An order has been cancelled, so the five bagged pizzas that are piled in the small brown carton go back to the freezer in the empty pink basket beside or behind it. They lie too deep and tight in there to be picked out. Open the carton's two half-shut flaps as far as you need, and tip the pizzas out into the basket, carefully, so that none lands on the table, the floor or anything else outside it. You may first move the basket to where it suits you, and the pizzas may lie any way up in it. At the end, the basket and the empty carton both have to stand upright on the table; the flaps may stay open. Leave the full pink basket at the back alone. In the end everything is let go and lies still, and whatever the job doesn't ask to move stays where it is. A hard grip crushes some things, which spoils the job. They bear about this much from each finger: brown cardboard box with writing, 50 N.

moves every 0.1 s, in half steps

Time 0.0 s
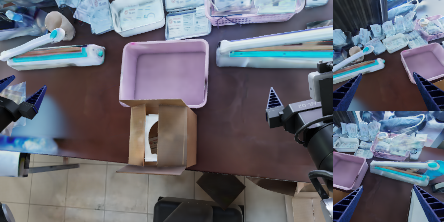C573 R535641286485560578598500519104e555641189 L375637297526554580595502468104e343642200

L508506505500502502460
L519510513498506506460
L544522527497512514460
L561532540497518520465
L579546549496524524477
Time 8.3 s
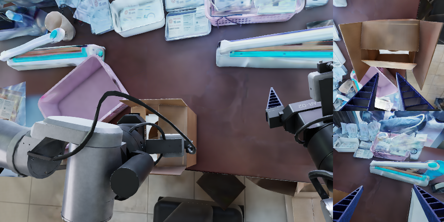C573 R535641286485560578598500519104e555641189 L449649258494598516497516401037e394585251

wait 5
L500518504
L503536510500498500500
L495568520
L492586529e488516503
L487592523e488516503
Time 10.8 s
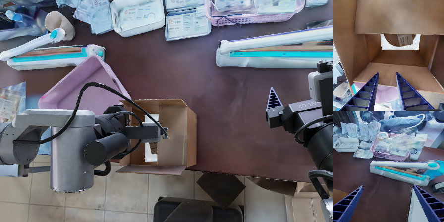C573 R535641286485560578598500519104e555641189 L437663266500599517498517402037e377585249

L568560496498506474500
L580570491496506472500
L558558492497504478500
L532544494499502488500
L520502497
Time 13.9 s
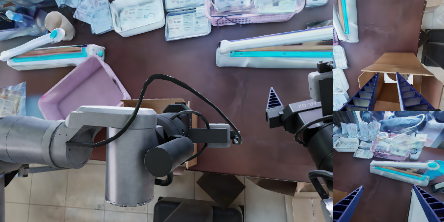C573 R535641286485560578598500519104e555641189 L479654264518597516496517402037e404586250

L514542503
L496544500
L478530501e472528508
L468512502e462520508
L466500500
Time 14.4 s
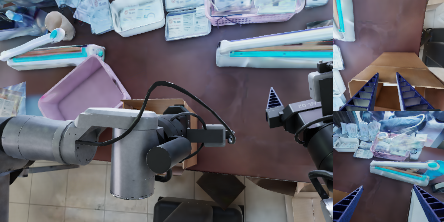C573 R535641286485560578598500519104e555641189 L475661264518597516496517401037e402591251

L468498500
L482498501
L496498502
hold
hold
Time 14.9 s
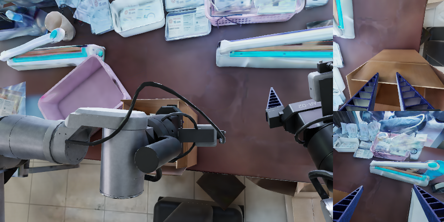C573 R535641286485560578598500519104e555641189 L472661264518597516497517401037e397591251

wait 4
L500484496496500496500
L500468494494500494500
L480448473489500491500
L463438450485500487500
L441452432485500487500
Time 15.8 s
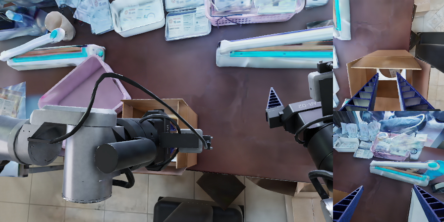C573 R535641286485560578598500519104e555641189 L467651256526596507497508400037e388588251

L429472420487502491500
L429490422488502493500
L437498432489502491500e419522483
L448508441489502491500e427530481
L454512447489502491500
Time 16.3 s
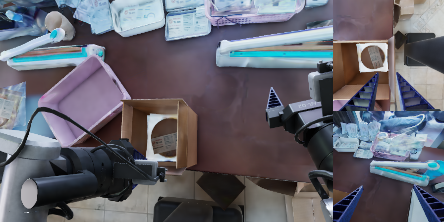C573 R535641286485560578598500519104e555641189 L451649240532595497496498400037e369592247

L474538470491500493500
L487560489
L494576500
L498580506
L500574504
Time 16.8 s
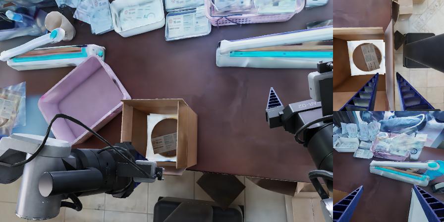C573 R535641286485560578598500519104e555641189 L448665239534594496496497400037e363601245

L500566504e498550494
L502546502e498540496
L500530498
L500514500
L502506498
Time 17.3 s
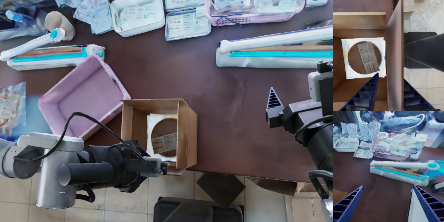C573 R535641286485560578598500519104e555641189 L448673240534594495496496400037e362607244

hold
hold
hold
hold
hold
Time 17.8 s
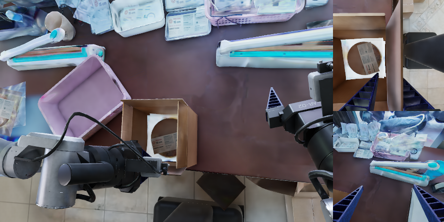C573 R535641286485560578598500519104e555641189 L448673240534594495496496400037e362607244

hold
L500500500500500500463
L500500500500500500463
L500500500500500500477
hold
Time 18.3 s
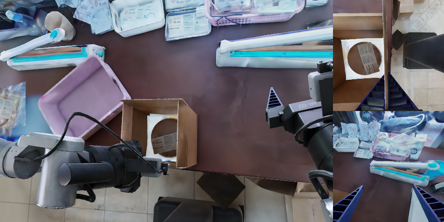C573 R535641286485560578598500519104e555641189 L448673240535594495496496400004e362607244

hold
hold
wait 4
L500490502498498500497
L500480504494498500497
L503460520488494499497
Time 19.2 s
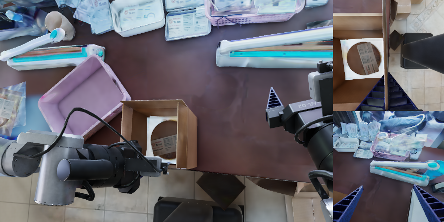C573 R535641286485560578598500519104e555641189 L449671239534593490497491400004e363606244

L504446532484488499497
L499432548476478500497
L496426554470474498497
L488430563470468496497
L482436561470464494497
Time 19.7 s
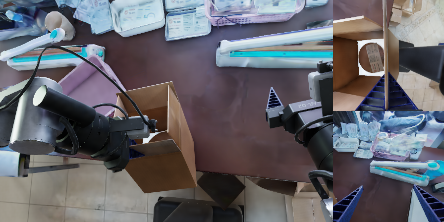C573 R535641286485560578598500519104e555641189 L447656249540588474517465408004e363602245

L476442560469462492497
L472448560471460490497
L464458558473458488497
L460462557473458488497
L457466555475458486497
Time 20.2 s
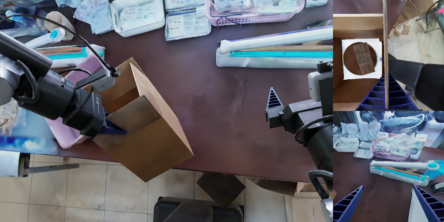C573 R535641286485560578598500519104e555641189 L439646263558576470541441431004e356602241

L457470551477456483497
L459474545479456481497e456520467
L455474551483456479497e458520465
L453476551482456477497
L449480551484454477497
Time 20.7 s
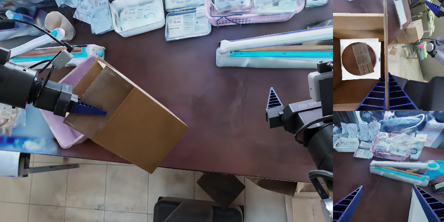C573 R535641286485560578598500519104e555641189 L428642275579559484551422462004e345606232

L451482547486456477497
L449484547488456477497
L447486546490456475497
L445488544492456474497
L447490542494456474497
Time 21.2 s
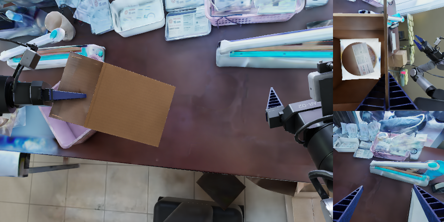C573 R535641286485560578598500519104e555641189 L414641286590541513542410490004e335609218

L446492540496456474497
L444492538498458474497
L444492538500458474497e480530439
L446492538502458474497e486538441
L446492538504460474497
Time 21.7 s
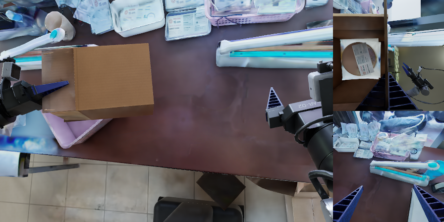C573 R535641286485560578598500519104e555641189 L400642296586522547523403503004e329615203

L456492531505468478497
L462492527505472482497
L477486516505482486497
L487484511505490490497
L496482506504496494497
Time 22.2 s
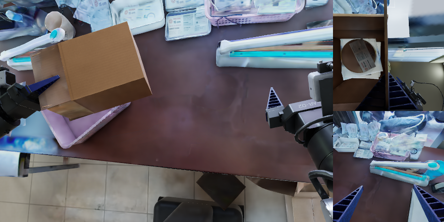C573 R535641286485560578598500519104e555641189 L392644301578512562511401504004e329621195

L498482504
L502482504
L502480502
L502480504
L502480504
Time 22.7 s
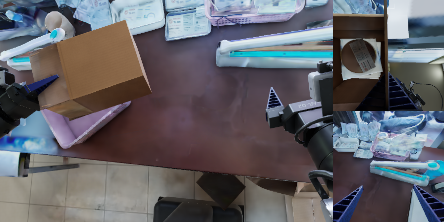C573 R535641286485560578598500519104e555641189 L392643301577511563511401504004e329621195

L502486502
L502490500
L502494500
hold
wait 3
L498502498502500498497
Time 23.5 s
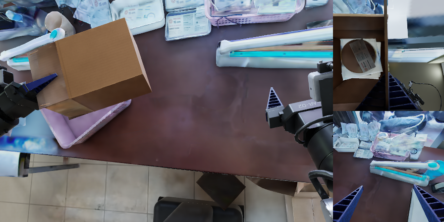C573 R535641286485560578598500519104e555641189 L392641301577510563510401503004e329622195

L494504496504498494497
L478512495505492484497
L464520494507488478497
L455526493508486473497
L455526491510486471497e548586473
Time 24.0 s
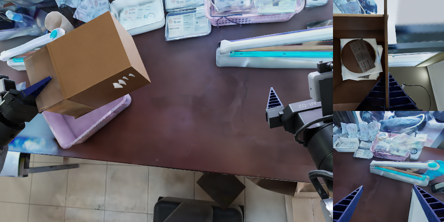C573 R535641286485560578598500519104e555641189 L385644300572492569493400496004e334634190

L457530487510488471497e557584478
L455530487512486473497
L461524488511488477497
L471516490509490479497
L481512489507492486497
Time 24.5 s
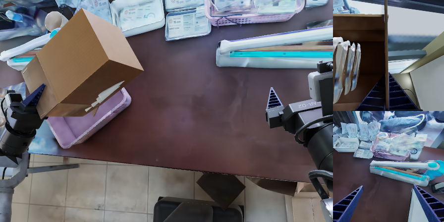C573 R535641286485560578598500519104e555641189 L375650298560472575474405485004e346648188

L487502489509496487497e534530502
L489504491507496490497e534528504
L490506493505496490497
L491506493505498492497
L493506490505498492497
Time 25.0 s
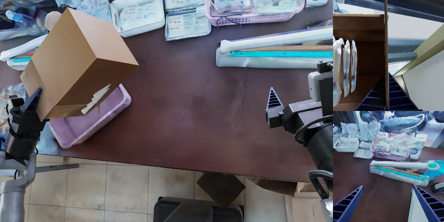C573 R535641286485560578598500519104e555641189 L372651296554463575466408479004e352654188

L493506490505496492497
L493508490505496492497
L493508490507496491497e527518510
L493508490507496491497e529516512
L493510492505496492497
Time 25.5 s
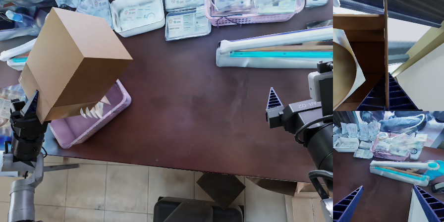C573 R535641286485560578598500519104e555641189 L369651294547453575460413471004e357657190

L493516492504496494497
L495520490502498494497
L497520490504498494497
L499520492502498496497
L504518496500498496497
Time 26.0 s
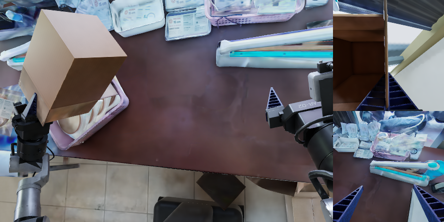C573 R535641286485560578598500519104e555641189 L366653293542447574456417466004e360658193

L504514496e514508505
L508512497e512506503
L506508498
L510510497
L510512497
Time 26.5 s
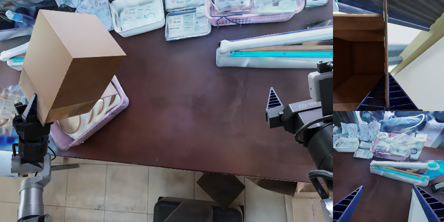C573 R535641286485560578598500519104e555641189 L366653292541447574455418466004e361659193

L506512498
L504508500
L502504500
hold
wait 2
L502494500
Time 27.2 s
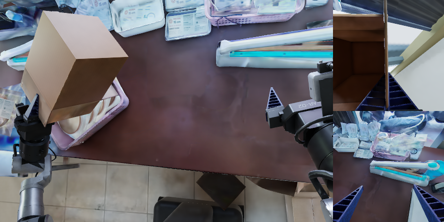C573 R535641286485560578598500519104e555641189 L367654292542448574455417466004e361659192

L504488502498502502497
L511468509496504506497
L517452513495504510497
L535430520491508517497
L554418525487514521497
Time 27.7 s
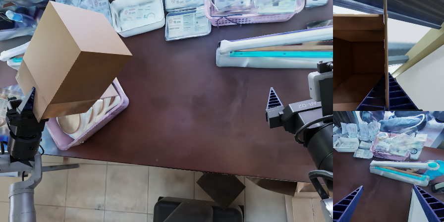C573 R535641286485560578598500519104e555641189 L372644296549457576461411475004e357657187

L575416519490524525497
L591430514490532527497e445458518
L594448504490536527497e448452537
L592454498492540527497
L590466494494542528497
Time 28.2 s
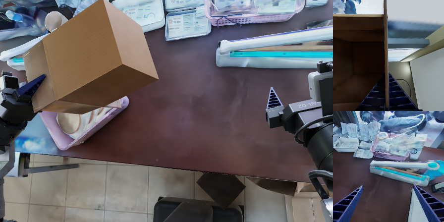C573 R535641286485560578598500519104e555641189 L394630298578479559478403494004e344645194

L590468492496544528497
L586476492498542528497
L582478495500540530497
L576482495502538530497
L572482495504538530497
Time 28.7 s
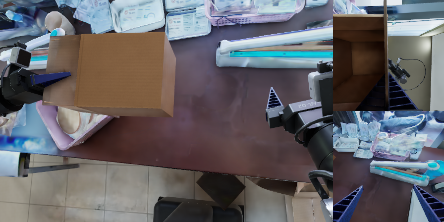C573 R535641286485560578598500519104e555641189 L416626295596503526504400499004e342630215

L568488496504538530497
L564490498508536532497
L562498500510536531497
L562502500512536531497e576450585
L560510500514534531497
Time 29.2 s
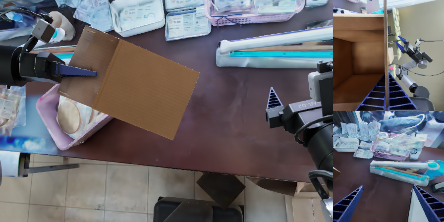C573 R535641286485560578598500519104e555641189 L432628294595531496530406486004e356616237

L558512500516534531497
L552526501520532533497
L550532503522530533497
L544550503524528534497
L540558505528526534497
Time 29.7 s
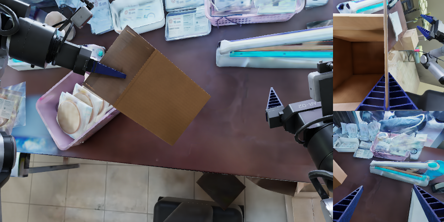C573 R535641286485560578598500519104e555641189 L444638294577561481549424458004e375605249

L532572506530522532497
L531580510532520530497
L524570504528512526497
L520552499521506521497
L514536493517504513497
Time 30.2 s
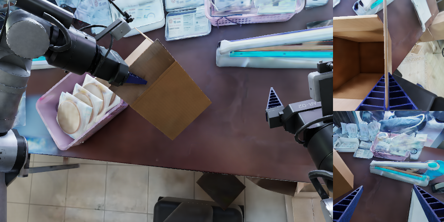C573 R535641286485560578598500519104e555641189 L450656294558581488558449437004e380607250

L513528489515502511497e480502495
L525514476513500509497e478498495
L537508459513500511497
L550512443515502513497
L560514432519502515497
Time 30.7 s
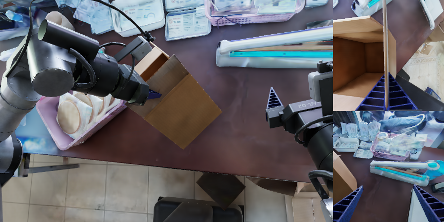C573 R535641286485560578598500519104e555641189 L460658285550587499563463432004e378607249

L567522423521502519497
L573528415521504519497
L569534417521506521497
L565536424521504521497e581506507
L554536436519504519497e580510503
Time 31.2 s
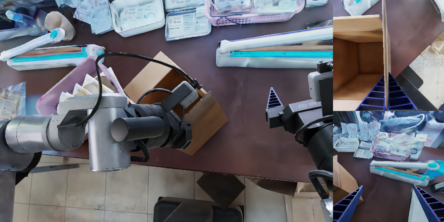C573 R535641286485560578598500519104e555641189 L477667266534593515567487427004e391607251

L547536447515504515497
L528526470511500509497
L517516481508500505497
L504506496
hold
